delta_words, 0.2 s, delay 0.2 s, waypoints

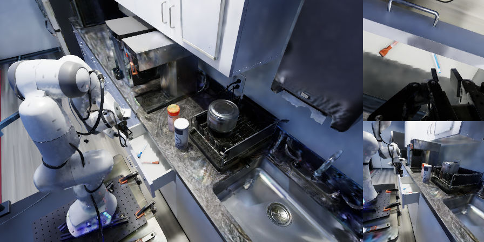R -321 925 775, 21 98 3, -75 14 65, 24. Camera 1127, 0 71 70, 100 0 0

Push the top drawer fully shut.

R left 39 down 17 near 39 tipaway 3 cw 3 tipright 15 open 1
